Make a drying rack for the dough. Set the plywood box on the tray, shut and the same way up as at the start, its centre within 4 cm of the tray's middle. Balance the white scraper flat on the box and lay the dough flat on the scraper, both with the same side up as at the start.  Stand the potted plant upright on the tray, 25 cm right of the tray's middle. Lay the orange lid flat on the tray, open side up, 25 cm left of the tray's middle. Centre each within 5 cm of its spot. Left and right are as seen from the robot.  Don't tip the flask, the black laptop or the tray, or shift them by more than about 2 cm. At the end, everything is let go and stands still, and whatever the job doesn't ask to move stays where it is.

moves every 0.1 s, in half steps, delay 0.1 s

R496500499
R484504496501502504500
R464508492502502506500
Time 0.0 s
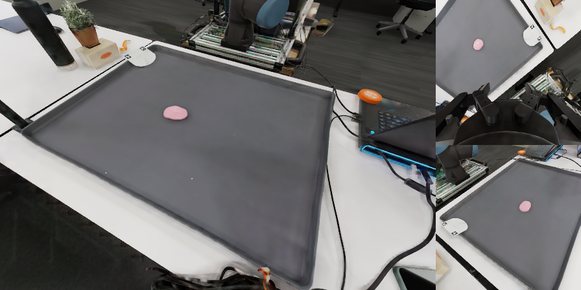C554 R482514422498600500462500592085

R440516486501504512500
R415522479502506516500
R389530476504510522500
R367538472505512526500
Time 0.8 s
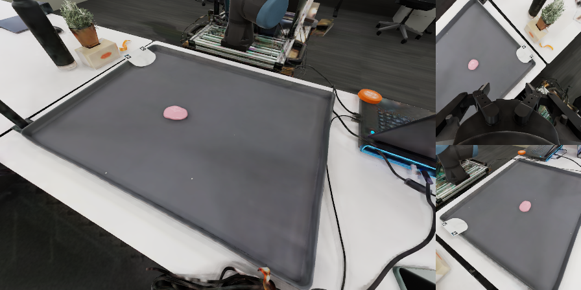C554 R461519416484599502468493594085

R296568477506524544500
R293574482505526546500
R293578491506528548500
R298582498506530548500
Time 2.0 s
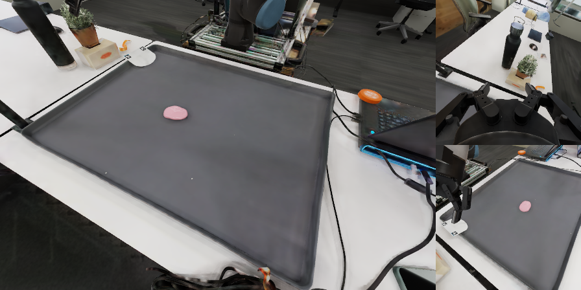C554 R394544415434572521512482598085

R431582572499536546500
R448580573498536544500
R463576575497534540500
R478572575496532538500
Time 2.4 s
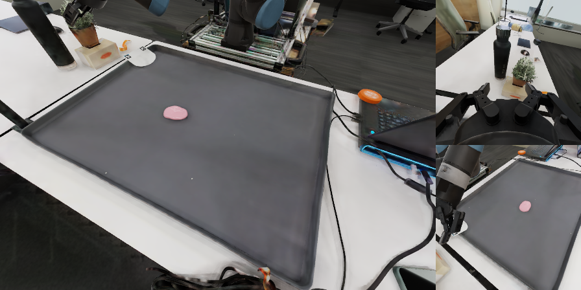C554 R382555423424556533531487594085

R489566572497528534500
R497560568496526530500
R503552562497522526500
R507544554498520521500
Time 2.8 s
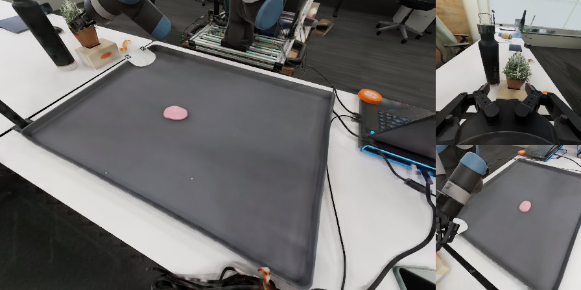C554 R380562431420544541543495590085

R509536545499516517500
R507528533499512513500
R507520523500508506500
R504514515
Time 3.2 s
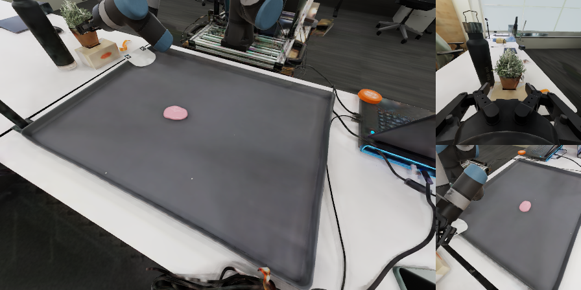C554 R381566436420538546550500587085

R503510512
R502508508
R502508508
R502506506
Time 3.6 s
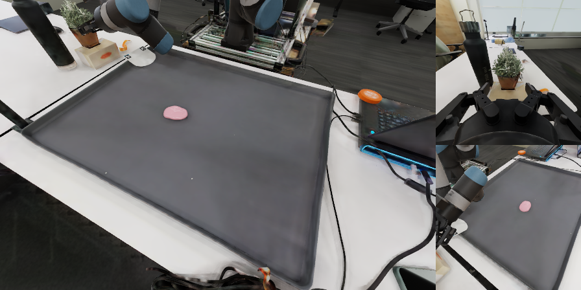C554 R381567437420537547551500586085

R501506504
R501504502
hold
hold
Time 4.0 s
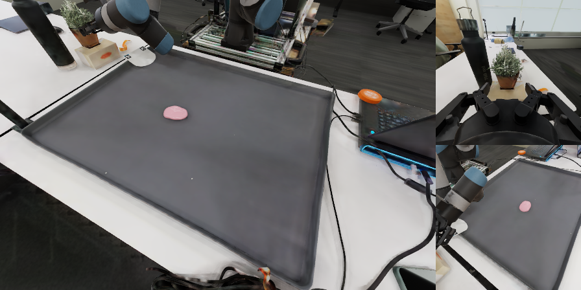C554 R381568438421538548551500586085

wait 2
R461520517
R391564556
R358586578
R374576569
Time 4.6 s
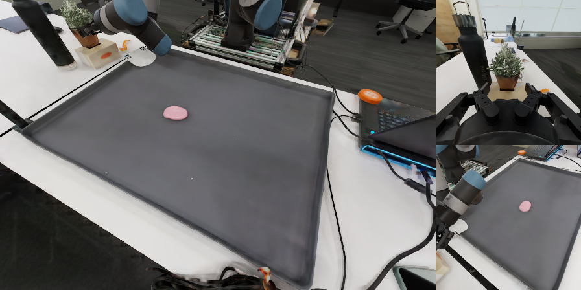C554 R377571440421538548551500586085

R411554553
R449530531
R473514514
R487506506
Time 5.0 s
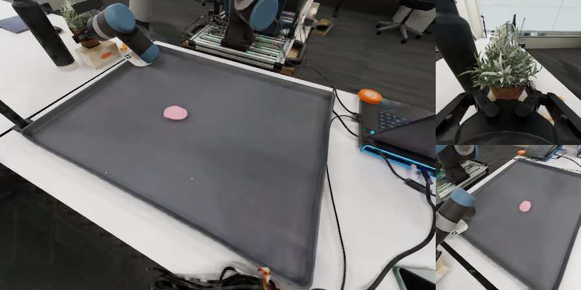C554 R364578447421538548551500586085

R492502502
R496500499
hold
hold
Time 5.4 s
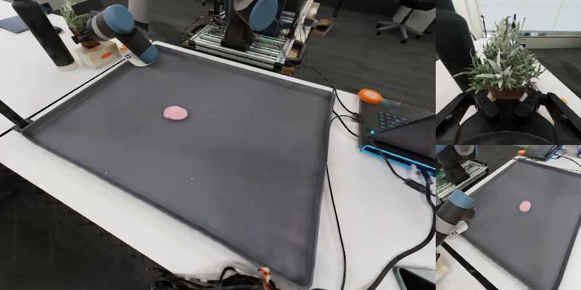C554 R363579448421538548551500586085

hold
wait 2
R502498499500500500460
R502498499500500500460
R502498499500500500460
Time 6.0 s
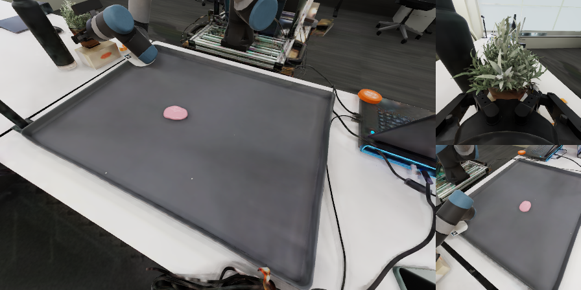C554 R363579448420538547551500586085

hold
R502498499500500500460
R502498499500500500460
R501498498500500500460
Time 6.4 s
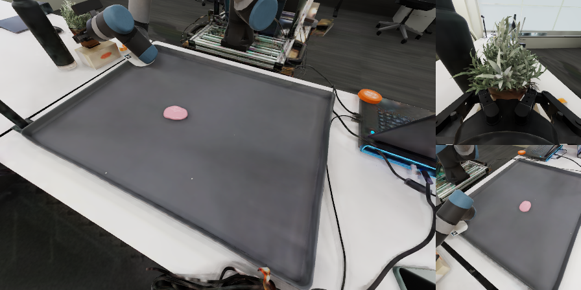C554 R363579448421538547551500586070

R499498498501500502460
hold
hold
hold
hold
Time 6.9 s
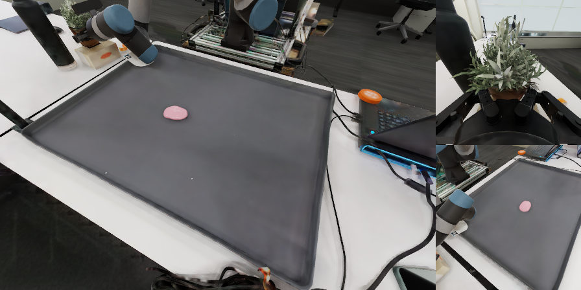C554 R363579448420537548551500586070

R500492500
R500480500
R500468500
R500466500
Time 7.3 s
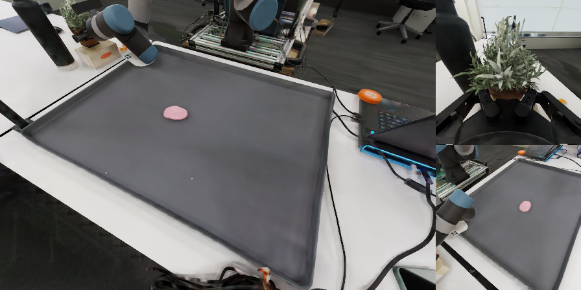C554 R363578448420537548551500586070

R500460500
R502456501
R502452501
R502450501
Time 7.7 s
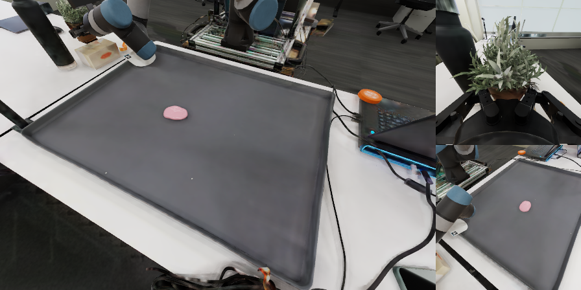C554 R363573448420537548551500586070

R502454501
R501452502
R501452502
R501450502
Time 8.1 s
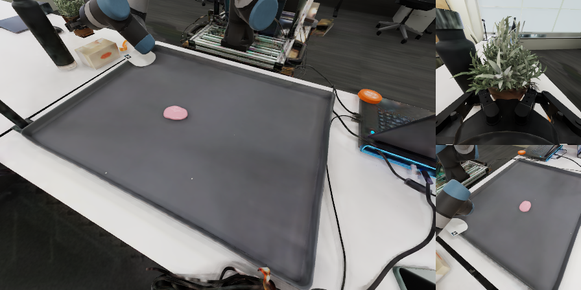C554 R363569448420537548551500586070

R502448501
R502452501
R502464501
R502476501
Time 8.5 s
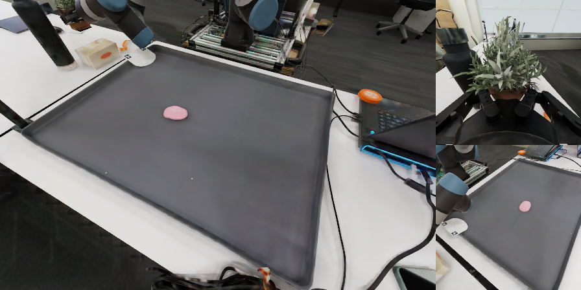C554 R363562448420537548551500586070

R502486501
R502492501
R502496501
hold
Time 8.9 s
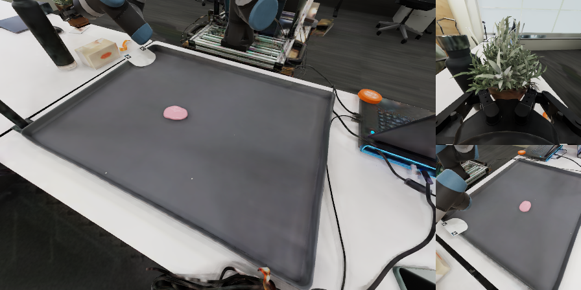C554 R363560448420537548551500586070

hold
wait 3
R502506491499500498490
R514516469497500497490
R533534432494502493490
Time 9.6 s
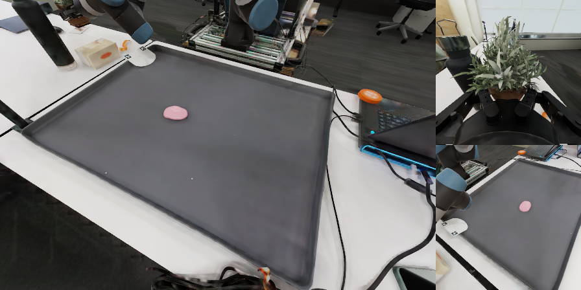C554 R363560448420537548551500586070

R556552392491502490490
R585568355490504488490
R614580326490504488490
R642586305493506490490
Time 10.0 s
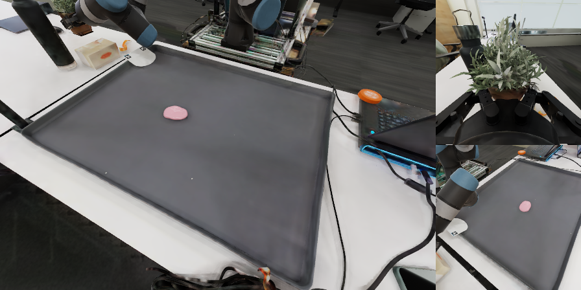C554 R369565437422542547552501585070

R618568345496504493490
R636566342500504494490
R651562344504502499490
R672562338507500502490
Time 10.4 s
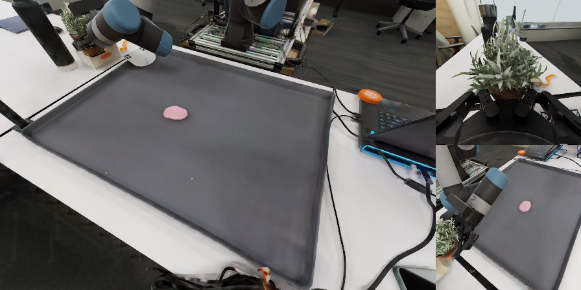C554 R385574416425546547554502584070

R685556339508498506490
R686548349509494510490
R671538370510492512490
R646528394510492512490
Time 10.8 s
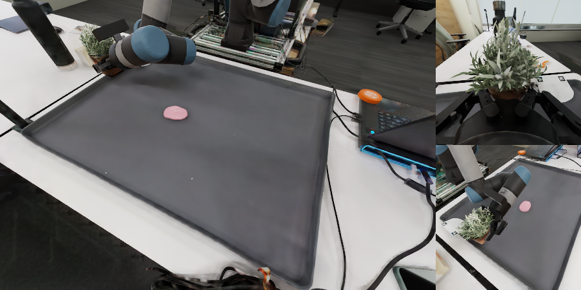C554 R406580397424544548553500584070

R609520423507494510490
R571514450507496509490
R542510471504496505490
R521506486
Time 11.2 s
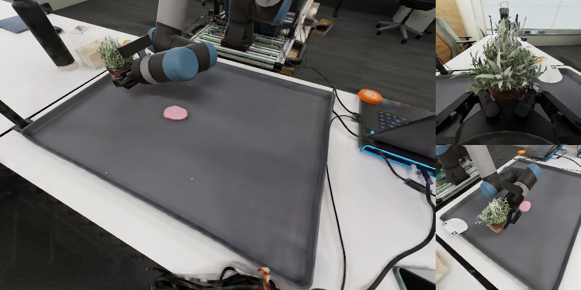C554 R420583387421539547551500586070

R510506493
R505504496
R503504497
R502504499
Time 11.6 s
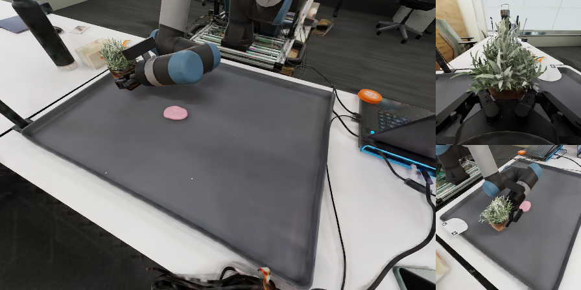C554 R422583386420538547550500586070

hold
hold
hold
hold
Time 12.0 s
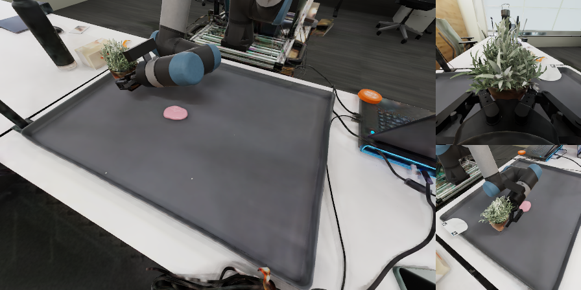C554 R422583385420537547550500586070

R498514501
R498542501
R500556500
R498548501
R498534499
R498518499
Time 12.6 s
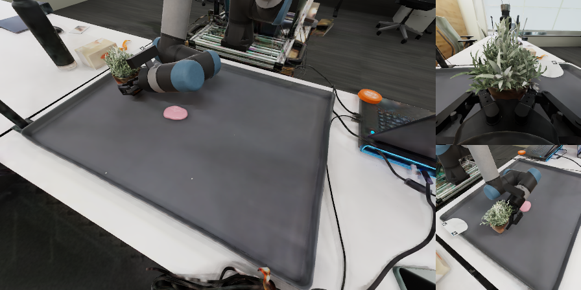C554 R422588386420537547550500587070

R498508499
hold
hold
hold
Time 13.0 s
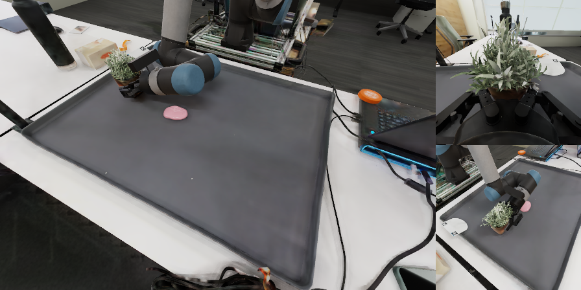C554 R422590386420537547550500587070

R498500501500502500515
R500500500500502500515
R500500500500502500515
R500500500500500500515
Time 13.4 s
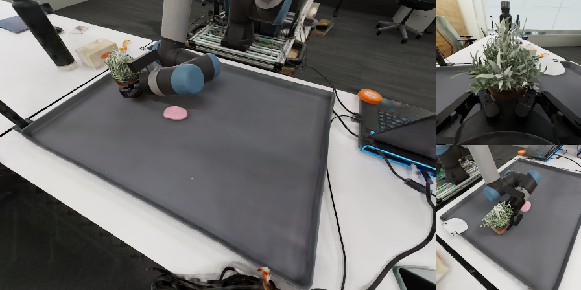C554 R422591385420538547550500586070

R500498500500500500515
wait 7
R509496495
R520492490
R529488483
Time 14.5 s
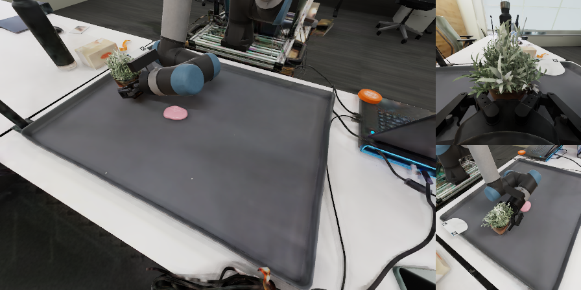C554 R422590385420537547551500586085

R536486479
R540484478
R541484476
R539484476
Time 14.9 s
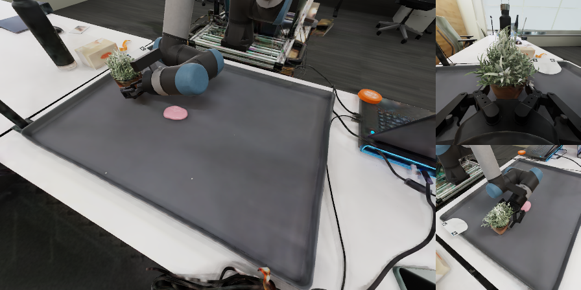C554 R426589383420538547551500586085

R537486477
R528488482
R528486482
R528482482
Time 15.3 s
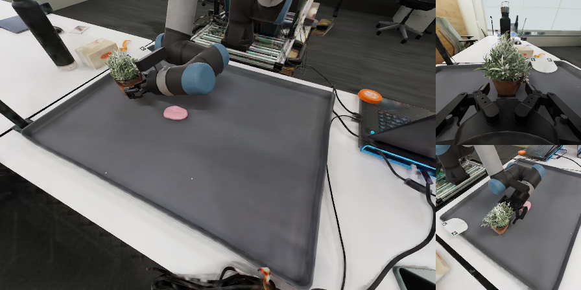C554 R430587381420538547551500586085

R531478479
R535474476
R537474475
R537472475
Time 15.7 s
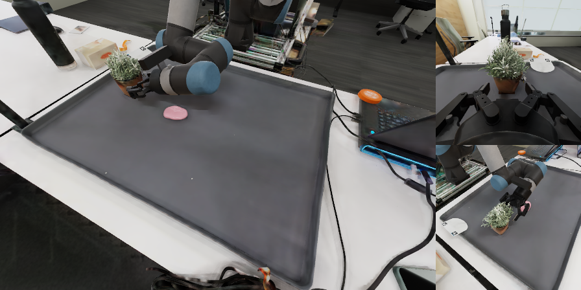C554 R433585379420538547551500586085

R533476478
R524482483
R518490489
R510494491
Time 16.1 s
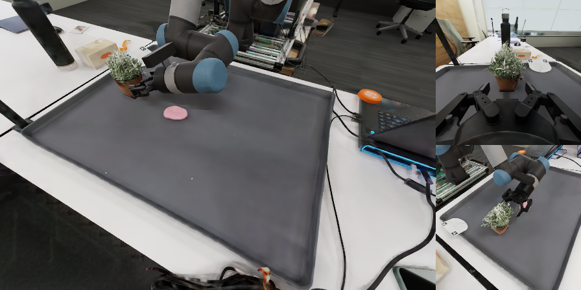C554 R437582377420537547551500586085

R507498494
R505500494
R503500495
R503500497
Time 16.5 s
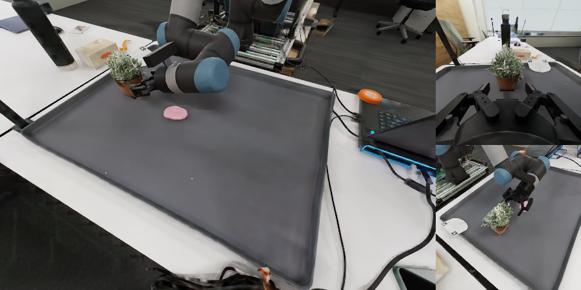C554 R438581377420537547551500586085

hold
hold
hold
hold
